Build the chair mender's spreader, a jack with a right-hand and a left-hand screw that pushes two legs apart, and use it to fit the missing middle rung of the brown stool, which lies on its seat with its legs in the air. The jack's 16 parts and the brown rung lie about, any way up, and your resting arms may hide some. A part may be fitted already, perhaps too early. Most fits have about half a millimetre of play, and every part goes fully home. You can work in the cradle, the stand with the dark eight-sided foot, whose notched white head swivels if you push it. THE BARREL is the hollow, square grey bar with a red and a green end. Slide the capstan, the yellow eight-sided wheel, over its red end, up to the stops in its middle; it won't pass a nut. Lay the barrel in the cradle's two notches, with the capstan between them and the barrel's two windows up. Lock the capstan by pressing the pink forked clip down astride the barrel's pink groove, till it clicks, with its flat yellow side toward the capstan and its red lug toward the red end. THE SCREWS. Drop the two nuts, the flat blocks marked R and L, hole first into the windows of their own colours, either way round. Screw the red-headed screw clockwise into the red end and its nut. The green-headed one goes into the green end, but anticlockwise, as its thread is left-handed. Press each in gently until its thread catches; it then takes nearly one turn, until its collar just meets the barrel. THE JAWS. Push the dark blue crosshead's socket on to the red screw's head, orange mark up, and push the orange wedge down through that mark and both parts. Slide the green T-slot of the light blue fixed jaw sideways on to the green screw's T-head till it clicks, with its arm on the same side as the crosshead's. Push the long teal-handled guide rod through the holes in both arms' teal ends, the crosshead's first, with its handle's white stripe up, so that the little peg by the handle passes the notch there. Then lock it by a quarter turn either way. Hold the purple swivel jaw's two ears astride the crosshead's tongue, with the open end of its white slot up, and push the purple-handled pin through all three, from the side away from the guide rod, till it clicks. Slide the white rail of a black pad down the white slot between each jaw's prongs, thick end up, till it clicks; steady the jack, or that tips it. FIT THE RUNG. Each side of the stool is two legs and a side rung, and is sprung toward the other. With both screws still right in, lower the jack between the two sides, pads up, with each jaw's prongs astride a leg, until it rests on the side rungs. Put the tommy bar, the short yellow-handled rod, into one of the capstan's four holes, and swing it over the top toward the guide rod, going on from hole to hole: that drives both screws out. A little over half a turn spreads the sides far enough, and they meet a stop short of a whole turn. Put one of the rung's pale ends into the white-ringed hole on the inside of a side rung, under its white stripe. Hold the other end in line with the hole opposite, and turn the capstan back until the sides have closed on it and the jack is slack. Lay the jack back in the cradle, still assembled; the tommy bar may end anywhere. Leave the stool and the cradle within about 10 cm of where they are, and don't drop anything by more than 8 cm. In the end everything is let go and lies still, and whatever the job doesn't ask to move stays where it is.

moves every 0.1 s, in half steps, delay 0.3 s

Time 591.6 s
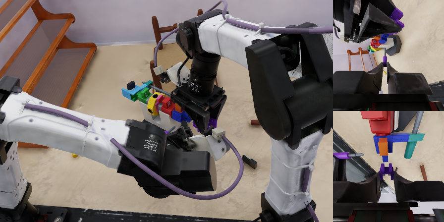C547 R501646372476597495563519575038 L478638361515545588528584453012

L502496500
hold
hold
R498498502494496499490
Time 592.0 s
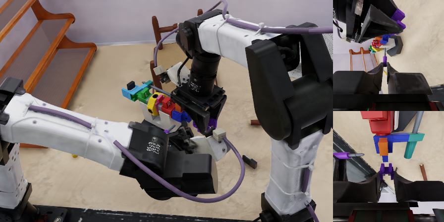C547 R501646372476597495563519575038 L478638362515542589528585455012

R495498503489492496490
R491498506489492496490
R489496504492492497490
R495492495496494499490
R497490493
R497490493
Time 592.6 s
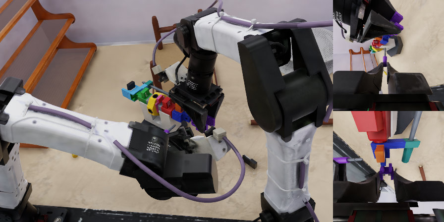C547 R500647374477597492563521575038 L478638362515542589529585455012

R497490495
R497490495
R497490495
R497492495
R499494496
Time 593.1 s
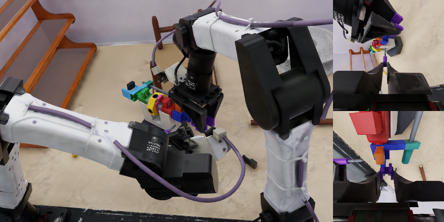C547 R500647374478597491563521575038 L478638362515542589529585455012

R499496496
R500496498
hold
hold
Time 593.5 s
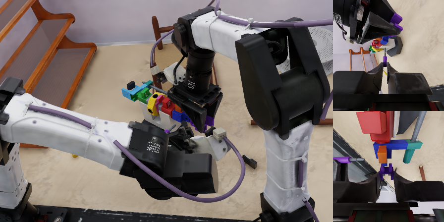C547 R500647373478597490562522576038 L478638362515542589529585455012

hold
hold
hold
hold
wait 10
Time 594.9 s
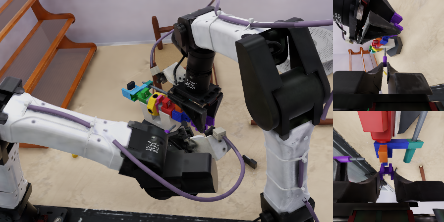C547 R500646373478597490561522576038 L478638362515543589529584455012

hold
R498502502502502502490
R495504503503502505490
R493504503505502507490
R494508499503502507490
R498510498
R501514496
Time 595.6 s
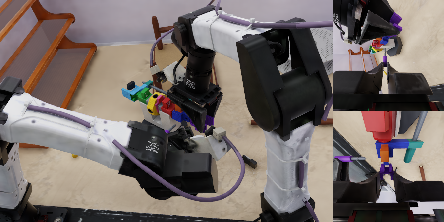C547 R499646373477597491561522576038 L478638362515543589529584455012

R503514496
R503514494
R503512494
R503508496
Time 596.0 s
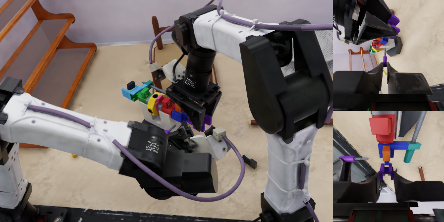C547 R498645374474596493560522577038 L478638362515543589529584455012

R502504500
R500504500
hold
hold
